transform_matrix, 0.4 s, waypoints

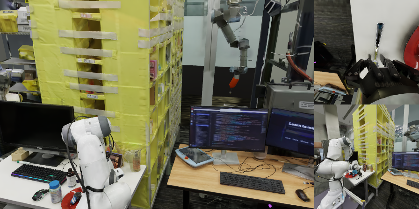R 424 44 22, 22 -14 -97, 19 98 -10, 40. Camera -801 -235 1107, 94 1 -34, 1 -100 0
matrix: -0.958 0.187 0.220 0.424 0.159 0.978 -0.137 0.044 -0.240 -0.097 -0.966 0.022; gripper: 0.040

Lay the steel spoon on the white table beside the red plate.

matrix: -0.960 0.181 0.216 0.423 0.155 0.979 -0.131 0.048 -0.235 -0.092 -0.968 0.112; gripper: 0.072
